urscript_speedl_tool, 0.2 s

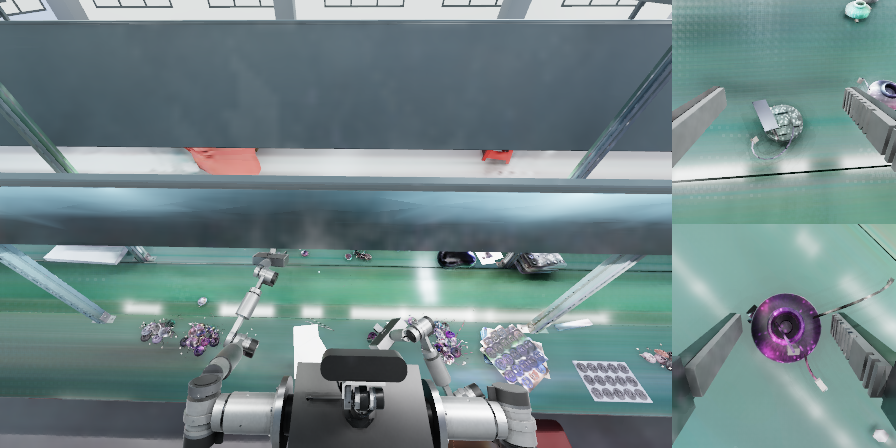R 166 1183 440, -32 89 32, 71 0 71, 54. L -319 1105 865, 8 59 81, 99 0 -10, 70. Camera 1202, 0 72 70, 100 0 0

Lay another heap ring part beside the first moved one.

speedl(in_tool([0.010, 0.000, -0.023, 0.00, 0.00, 0.00]), a=5) # right
rq_move(61) # right
speedl(in_tool([0.000, 0.000, 0.000, 0.00, 0.00, 0.00]), a=5) # left
rq_move(61) # left
